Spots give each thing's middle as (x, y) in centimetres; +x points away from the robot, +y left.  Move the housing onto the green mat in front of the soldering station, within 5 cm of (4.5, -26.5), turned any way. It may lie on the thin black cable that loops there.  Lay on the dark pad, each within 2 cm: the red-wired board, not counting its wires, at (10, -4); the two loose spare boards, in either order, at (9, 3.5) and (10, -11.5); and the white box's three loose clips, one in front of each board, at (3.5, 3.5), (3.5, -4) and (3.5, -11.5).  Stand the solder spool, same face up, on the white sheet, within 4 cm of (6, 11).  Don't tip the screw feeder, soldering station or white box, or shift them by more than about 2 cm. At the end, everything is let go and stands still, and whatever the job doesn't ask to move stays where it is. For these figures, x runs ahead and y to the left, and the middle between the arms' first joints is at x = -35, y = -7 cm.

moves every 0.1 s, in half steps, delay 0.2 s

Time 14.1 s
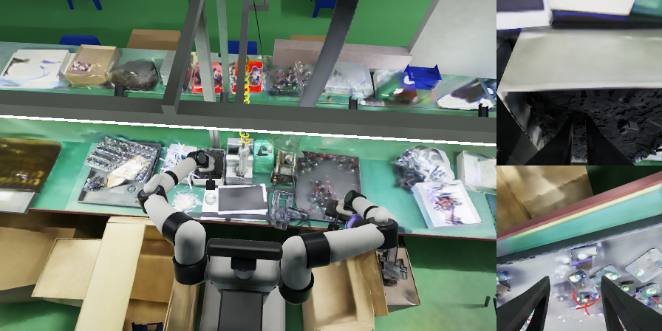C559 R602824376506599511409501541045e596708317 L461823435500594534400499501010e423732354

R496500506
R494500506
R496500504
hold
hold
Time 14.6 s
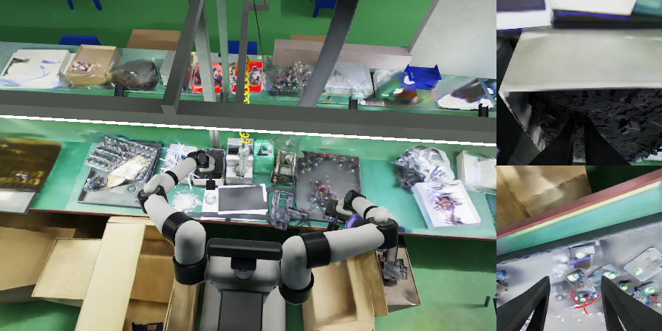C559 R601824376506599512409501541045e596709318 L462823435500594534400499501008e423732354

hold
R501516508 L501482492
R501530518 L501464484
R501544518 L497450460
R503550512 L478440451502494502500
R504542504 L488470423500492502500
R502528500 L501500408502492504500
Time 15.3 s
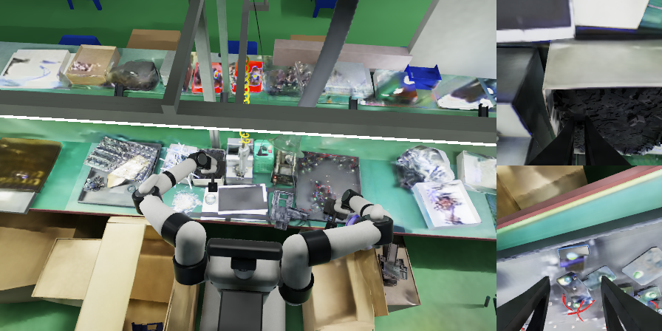C559 R601830380506599513408500540045e595713322 L465817428502594533400501503008e419729351

R502514500 L530528390500494502500
R504508502 L546542386498492502500
R504508500 L547552408498494502500
R502508500 L541560429
R502508500 L522558466
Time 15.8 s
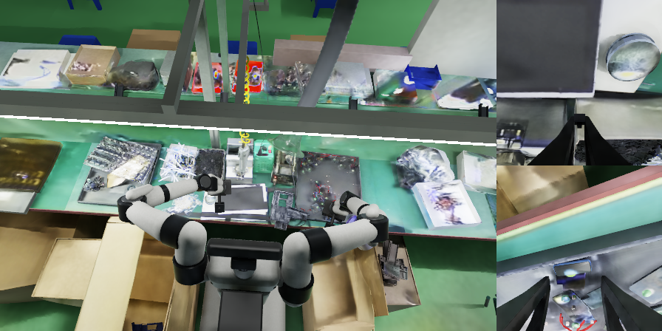C559 R601835380506599512408500540045e595717324 L475821400500594533400501498008e412726343

R504508500 L519554485
R504506500500500500495 L506536504
R504506500500500500495 L495526508
R502506500498502500493 L495510508502498500513
R500504498498502500493 L496504506502498500513
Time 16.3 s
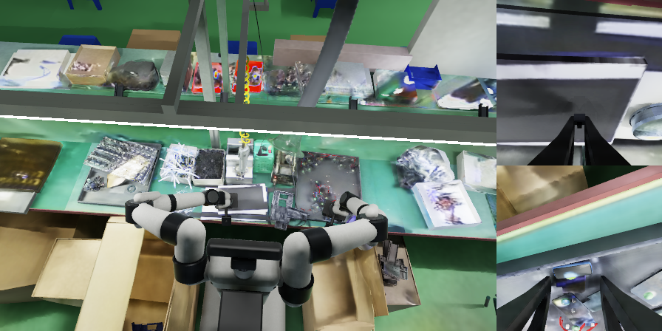C559 R601836381505599513408500540040e594718325 L479833396498594533400499497008e414734344

R500502494498500500493 L494500506502498500509
R499504492498500500493 L494498506
R504502494498502498493 L494498506
R506502494498502498493 L494498504
R504502494498502500493 L494498506
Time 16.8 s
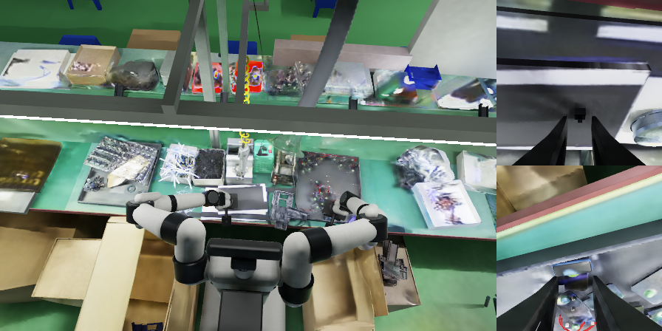C559 R601836381505599513408500540028e594718325 L479833396498594533400500496020e414735344

R504502496498502500493 L496498504
R502502496498500500493
R500502494498500500495
R502502494500500500507
R500502496
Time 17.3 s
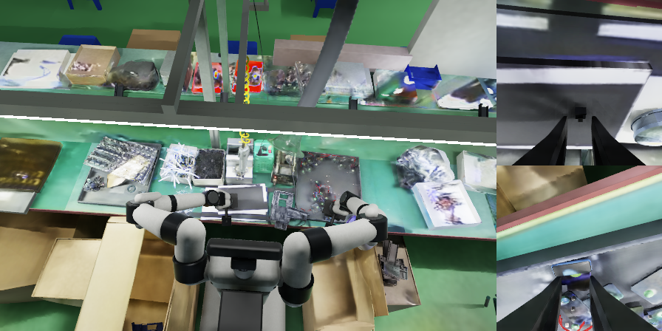C559 R601836381505599513408500540024e594718325 L479833396498594534400500496021e414735344

hold
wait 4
R496482498 L502486494
R492464497 L501472490
R468432498 L489446515500502500500
R458404503 L475434542498504502500
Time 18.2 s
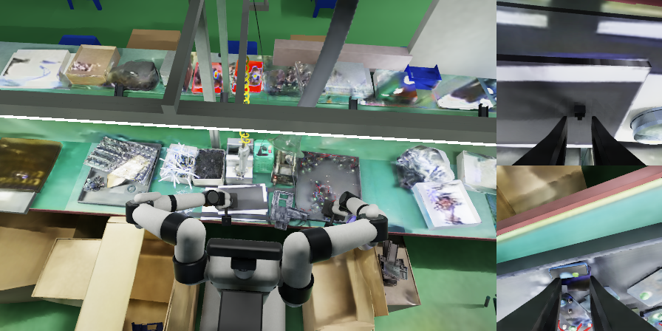C559 R599835380504599512408499539024e595715323 L479831396499594535400500496021e414733344

R424396507502498498500 L458426587500508502509
R404402507 L450426618502510500509
R386422508502494500500e504468470 L449440620500510500505
R380438509504494500500e507486481 L462452609498514498500
R372460511504496500500 L475462602498514498500
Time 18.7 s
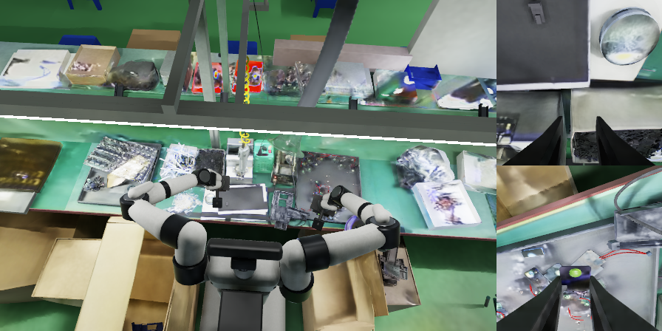C559 R581816378505599511407500538024e595704317 L468817414499594534400498502028e414725346

R374480505500496498500 L473470602500512500500
R369496524502494500500 L482486586500510500500
R360504538502492502500e481552570 L491498569500506498500
R368522556502492500500e474576582 L505514542
R376538561500494500500 L510522525
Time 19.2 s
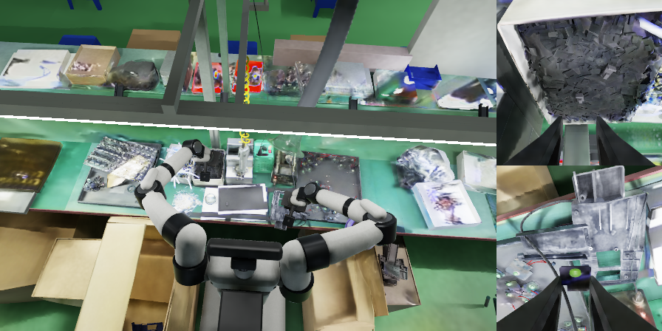C559 R546810382505599513406501534024e592708324 L458809442502594535401499510028e425726355

R391556568 L512522505
R402556581500496500500 L510510497
R420554582 L508500495
R437556569e439580545 L506500498
R461552543e456568527 L504500498
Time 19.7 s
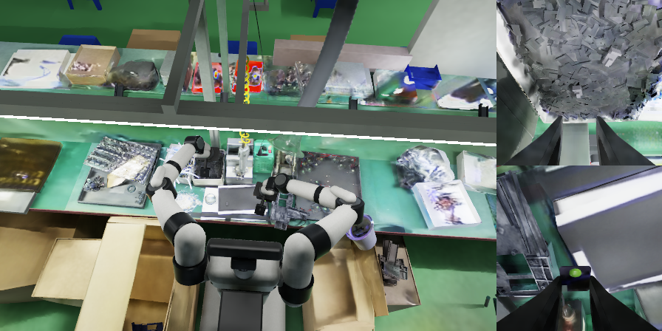C559 R522822398505599513405500532024e581725342 L458812445503594534401499511028e430729359

R480546532 L504498498
R493530519 L506498498
R497518518
R495500514502496502516
R497496510502498502516
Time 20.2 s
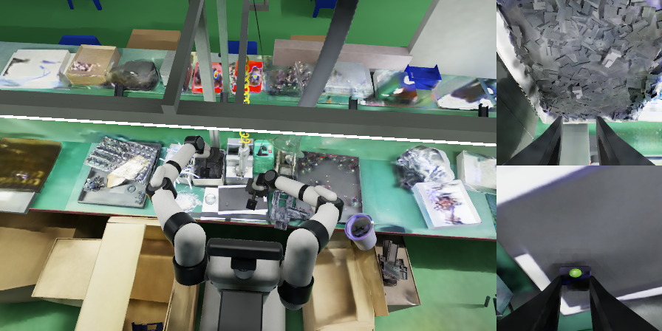C559 R516833407506599512405502532024e571739349 L458812445503594534401499511028e430729359

R496494506502498502510
R496494506
R498494506
R501494508
R501494508
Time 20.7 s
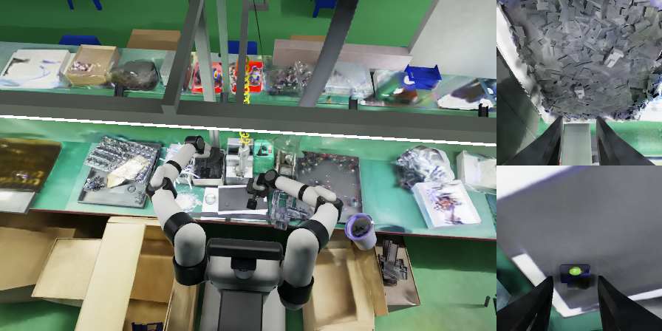C559 R516834408505599512405501532039e571739349 L459812445503594534401500511028e430729359

R498494504
hold
hold
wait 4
R500484498 L498516506
R500470496 L501534512
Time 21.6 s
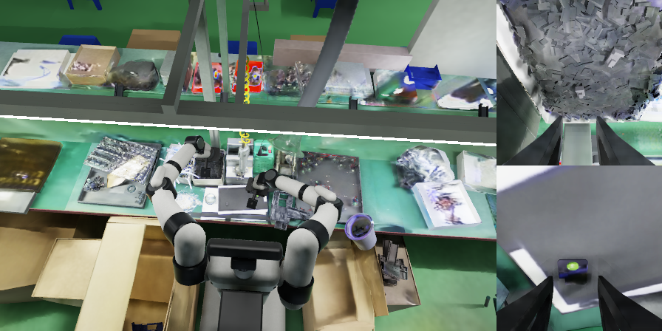C559 R516833409505599513405501531039e572738348 L459812445503594534401500511028e432730359

R512446465 L501550514
R538438437500500498500 L505556512
R580440418502498494500 L507540510
R606442416506498494500 L510526505
R625448427508498495500e589432401 L506516504
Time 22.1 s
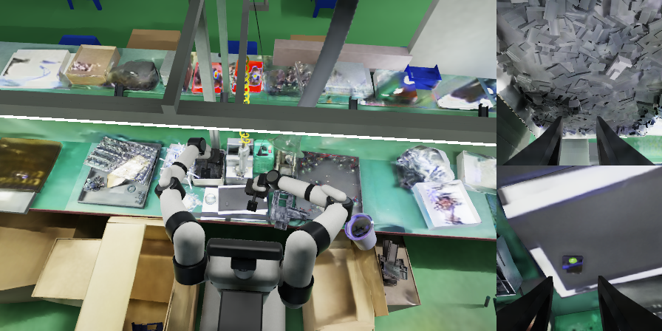C559 R518820397502599514403499524039e581728341 L458821448503594533401499511028e437734362

R622452439510496497500e577440394 L500512502
R629468449508492497500 L496512500
R635478450506490496500 L496510500
R640488472506490496500 L498506500500500502495
R638494492508488497500 L500504502500500502495
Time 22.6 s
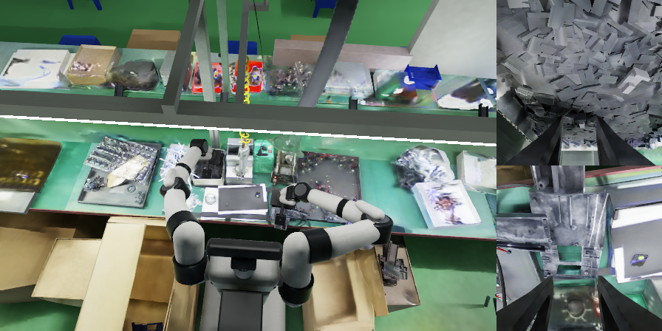C559 R547810382503598521401499516039e597713321 L459823449503594533401500511028e440735363

R632508528508490497500e516504469 L500504500500502500493
R618516554506490498500e512528501 L500504500500502500493
R594528583506490500500 L498504500500500500493
R566546583500488500500 L498506498500500500493
R537546600502488502500 L500506498500500500494
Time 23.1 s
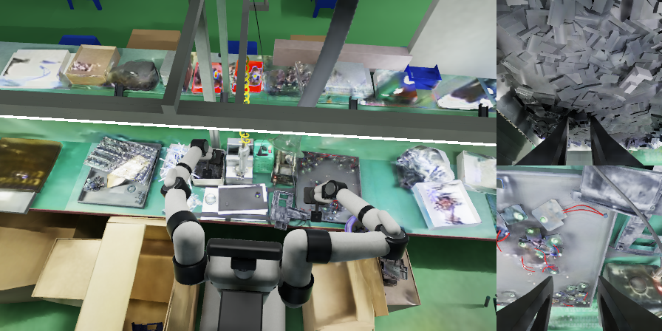C559 R580809392503595530400501506039e600712315 L459823449503594534401499512016e441735363

R526542606504490504500 L500504498500500500495
R516550583500494504500e473586564
R508560560e468582556 L502504498
R494560531
R489556511
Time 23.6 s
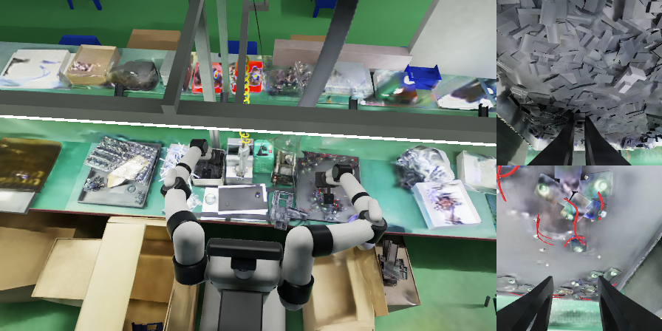C559 R591816416502594533400502500039e596726328 L459823449503594534401499511009e441735363

R488530503
R498508504
hold
hold
R500504498
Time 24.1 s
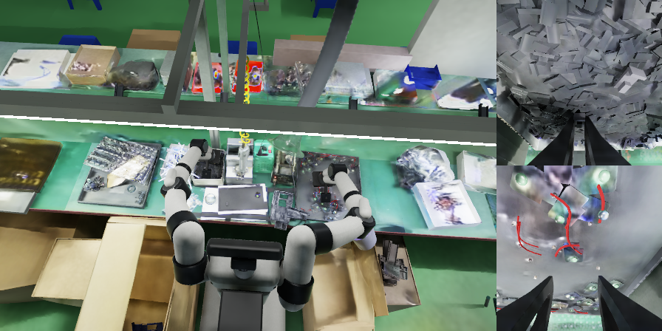C559 R590824419500595532400500499039e591734334 L459823449503594534401499511009e441735363

R500504498 L502504498
hold
R500504498
R500504498
hold
L502504498
hold
R503516508 L501486490
R503534518 L501470482
R497550520 L498450448
R486554523 L479438425502496504500
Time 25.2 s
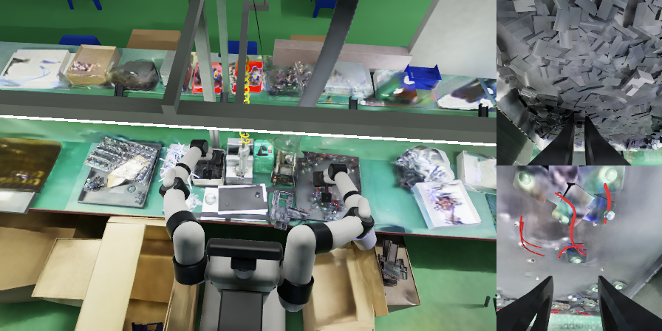C559 R592826420501595531400501500039e590736336 L463822446505595532401501513008e435733360

R485540519 L474454394502492504500
R487524517 L477478379502486504500
R491510515 L502504367500486502500
R499504512 L523516372500486502500
R499504510 L552522386500488502500
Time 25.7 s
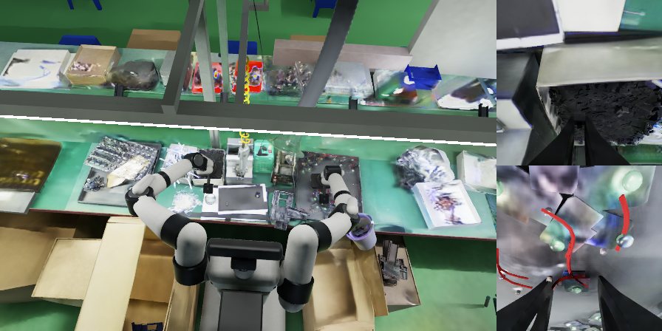C559 R591836422500596529400501499039e583742341 L463815419502594534400500506008e416725348

R497506508 L572530392498488500500
R497506508504500500495 L594530415498490500500
R496506506504500500495e489492509 L611528434498492500500
R496506506504500500493e489492511 L614528466
R497504508504500498493 L603534482
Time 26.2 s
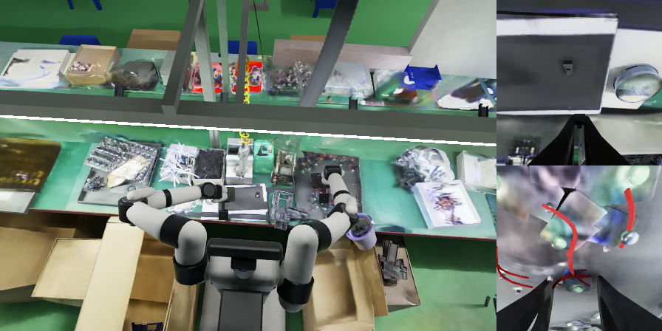C559 R591836423499595530400500499034e582742342 L482823396497594534400499495008e413729344

R496504506502500498493 L560542504
R496504504502500498493 L531546512
R498504504502500498493 L511534511
R498504502502500498493 L503522510
R500504502502500498493 L503506510502500500513
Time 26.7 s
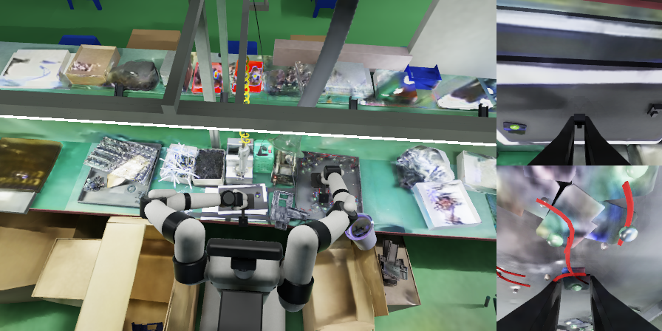C559 R591836424499595530400500499024e581741343 L497832394498594533400499496008e423740350

R502504502502500498495 L503498508502500500513
R504506500502500498495 L501494508502500500508
R500504502502500498507 L499496508
R500504502 L499496508
R502504502 L499496508
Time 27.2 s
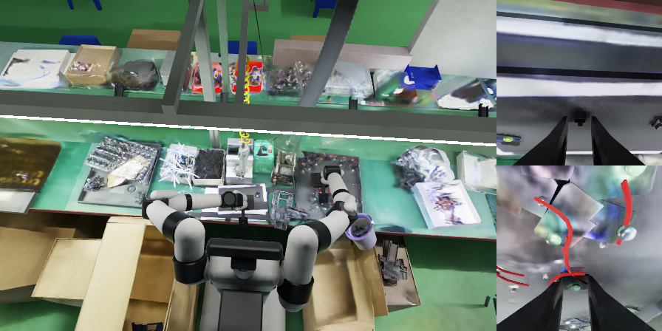C559 R590836424499595531400500499022e581741343 L497834395497594533400499496020e424742351

R500504502 L500496506
R500504500 L500498504
R500504502
R502504502e492498507
R500504502
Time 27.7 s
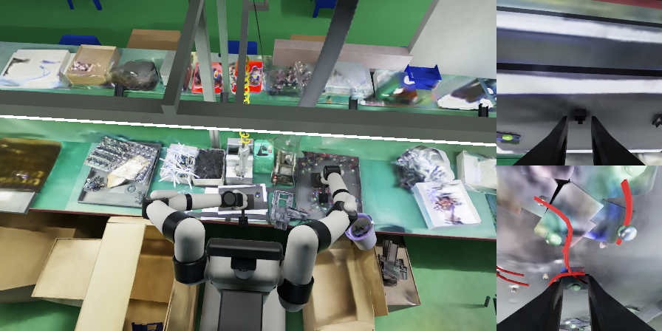C559 R590836424500595531400500499022e581741343 L497834395497594533400499496020e424742351

R500504502
R500504500
R502504500
R500486496 L500482494
R499466492 L499466486
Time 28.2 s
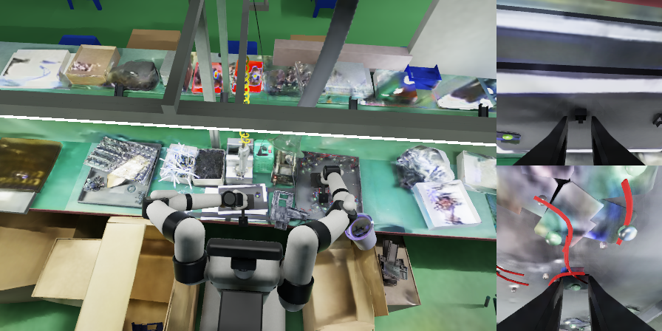C559 R590836424500595531400500499022e583739342 L497834395497594533400499496020e423740350

R486436469 L479448485500504500500
R494406450 L449448488498504502500
R494404418502506498500 L400462505498512502509
R490418394502510498500 L375472519498520502509
R477436379500512498500e554422392 L365470552498522504506
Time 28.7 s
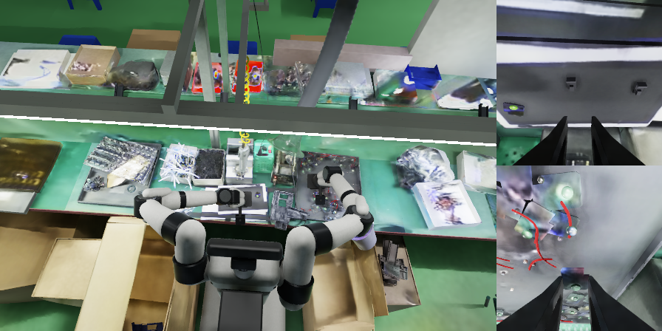C559 R583825415498595531400499497022e591730333 L493824394501594535400501501022e418734348

R469446380500514498500e539432397 L379462579500524504500
R448454397504516498500 L399450600504526502500
R431466401500516498500 L415450598502528502500
R401474439500514500500 L423460594500526502500
R382474482504514500500 L435464593500522500500
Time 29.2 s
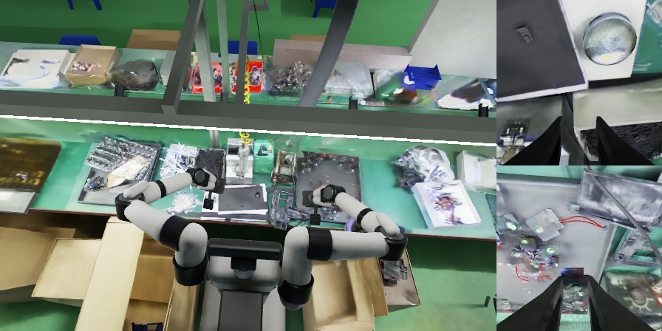C559 R570812382503596529400501508022e602714312 L462814413508594532403500526028e413720344

R366490512504514500500 L454482580498516500500
R355504519500512502500e489582565 L463498569498508500500
R354516529500512504500e478606578 L489516541
R354524527498514506500 L502528522
R356530527496512504500 L506526504
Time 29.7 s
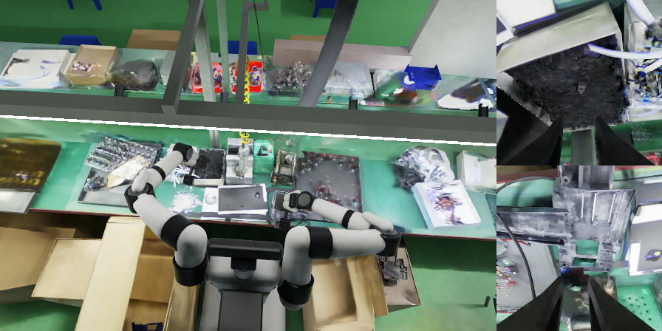C559 R542810384508595531402502519022e599721317 L449808433511594533407499536028e418721350

R356528536498510502500 L504514498
R357528540500508502500e407610573
R357526546500508504500e394600564
R363532548500506504500
R367536552
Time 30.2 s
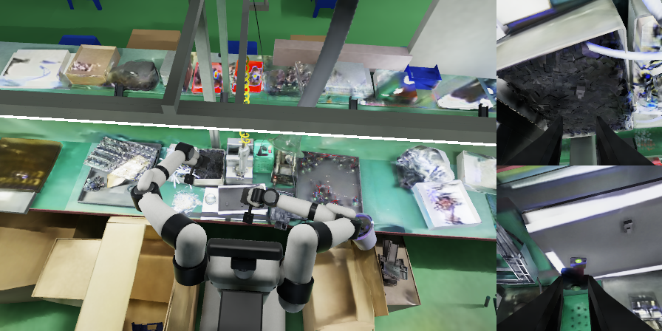C559 R505818394510595529404501529022e580748338 L450812434512594531407500537028e421724353

R390538554
R408538553
R437534545
R462534535
R482524525
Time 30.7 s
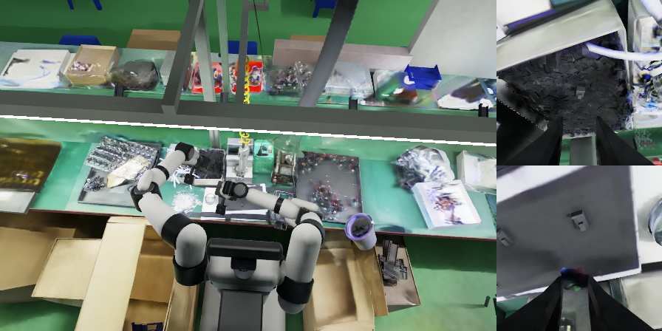C559 R481829406510595529405500531022e556760348 L450812434512594531407500537028e421724353

R493518517
R495506508500496500514
R496500504500498500514
R494496502500498502510
R498498502
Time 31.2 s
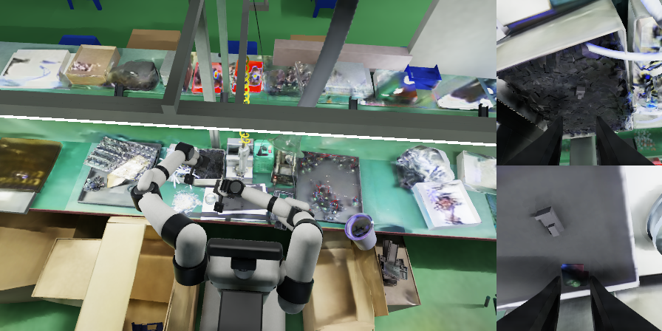C559 R480834410511595529405501532030e550761349 L450812434512594531407500537028e421724353

hold
hold
hold
hold
hold
hold
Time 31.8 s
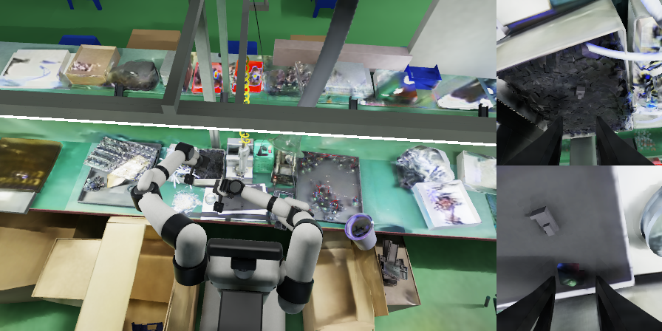C559 R480833410510595529405500531035e551761349 L450812434512594531407500537028e421725353

R498482496 L502516506
R497464492 L505532512
R529446464 L511546513
R568444439498506498500 L519550511
R625460429494522496525 L517538509
R654470435490532497525 L513526507
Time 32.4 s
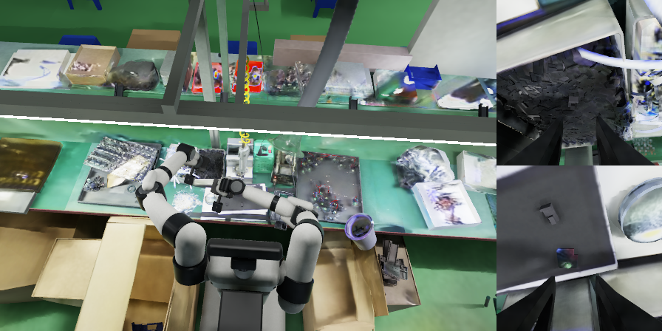C559 R480822403505595530404497528035e560758346 L449819437511595531407499537028e424728355

R662474444488536499514e626440443 L510514505
R653474449486538501500e610430440 L506508504
R651472459488540503500 L506508502
R647476457488540505500 L504508502
R652478465488544507500 L506506502502502500495
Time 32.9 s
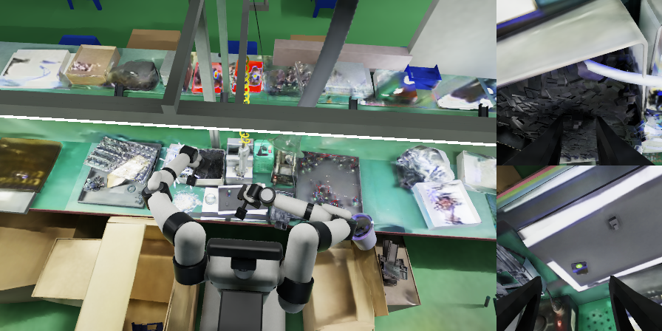C559 R512815389510598519413499550059e585747334 L450822438511595531407499537028e427731356

R649484459486544507500 L506504502502502500495
R654490463488542507500 L506504500500500500493
R654492469488542507500 L506504500500500498493
R655500483490538507500 L506504498500500498493
R650508491491532509500 L502504498500500500493
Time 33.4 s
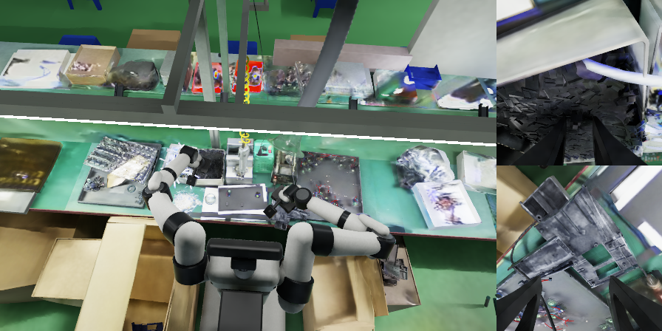C559 R551809381505600506438499579059e602727315 L451823438512594531407499537019e427732356

R633526510492528507500 L502504498500500500494
R608536524494524504500 L502502498500500500495
R565556533496512504500
R530570532
R505566518 L502502498
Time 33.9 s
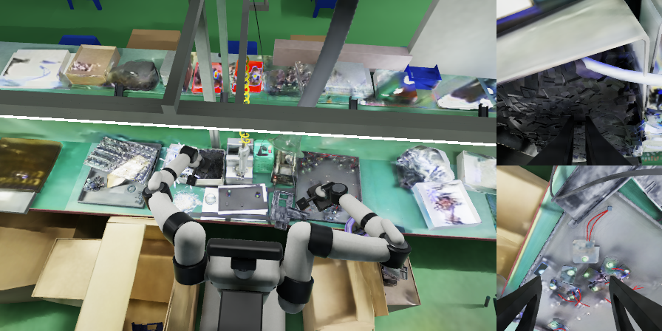C559 R583814386502600501458500591059e605720308 L450823438511594532407499537008e427732356

R496554504e499554508
R498528500e502534500
R500514494 Le494508496
R497508488 Le494508496
R499506490 L502504496
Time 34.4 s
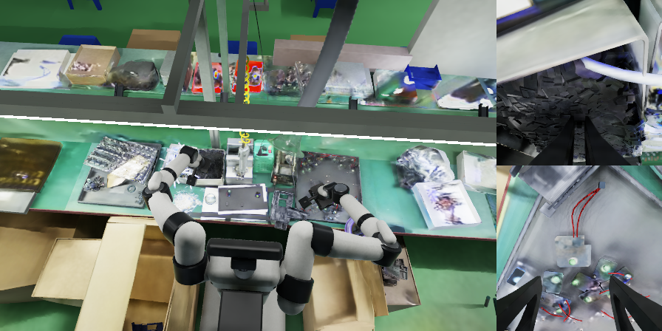C559 R584823390500600502457498590059e605730312 L450823438512594532407499537008e427732356

R499506490
R499506490
R499506492
R500504494
R500502496
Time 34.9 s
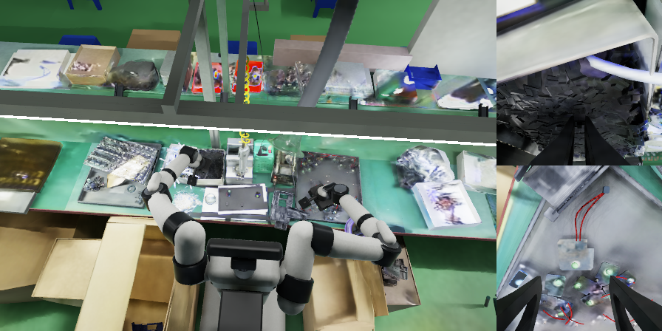C559 R584824389500600501457499590059e605730312 L451823438512594532407500537008e426733356

hold
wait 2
R502518502 L497484492
R504536504 L495466484
R500550506 L497446464
R500550506 L488432451504494500500
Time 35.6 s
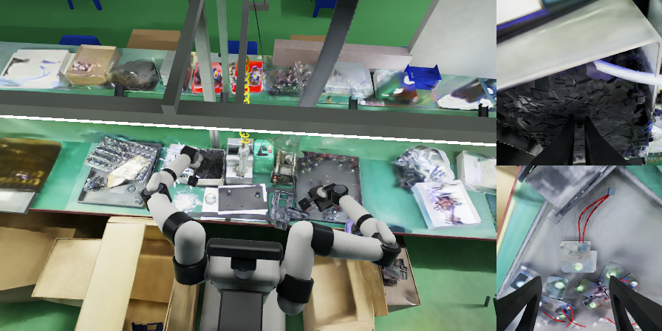C559 R584826389501600500456500590059e604731312 L452823436512595530408500538008e425731355

R497534510 L507452427504486500500
R499520512 L524480410506480500500
R501508512 L551506400504476500500
R501504512 L565516403502472500500
R501504510 L586516420502470500500
